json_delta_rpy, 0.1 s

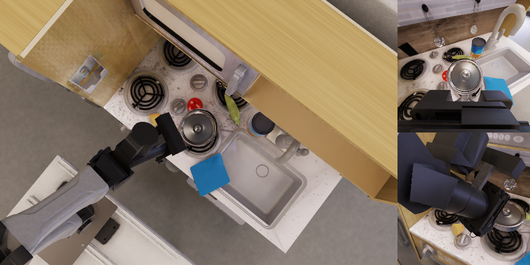R 313 -72 86, 68 -32 -65, -43 -90 -1, 16. Camera 310 -155 951, 6 5 -100, 62 -79 0

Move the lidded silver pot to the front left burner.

{"arm": {"grip": 0.00}}
